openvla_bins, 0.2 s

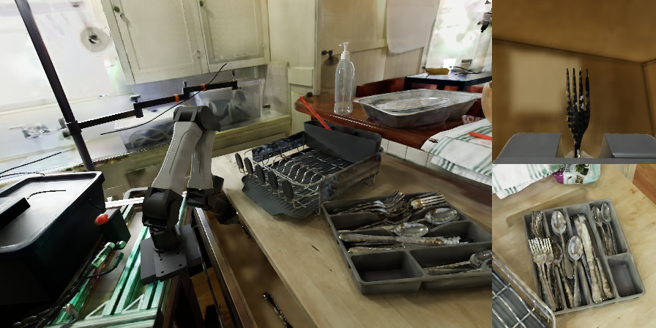R -33 224 945, 37 35 86, 74 -67 -5, 7. Camera 444, -11 -90 -43

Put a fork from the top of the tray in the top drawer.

128 128 129 128 128 128 0
